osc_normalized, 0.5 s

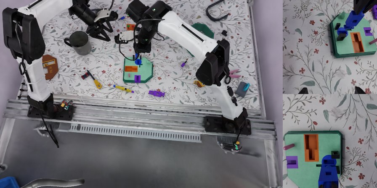R 281 27 128, -3 29 -96, 100 5 -2, 9. L 347 162 135, -19 -66 -72, -98 8 18, 53. Camera -154 -21 854, 31 2 -95, 8 -100 1

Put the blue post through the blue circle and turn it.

[-0.004, -0.003, -0.086, -0.003, 0.003, 0.002, 1.00, 0.000, 0.000, 0.002, 0.002, 0.000, -0.001, -0.15]
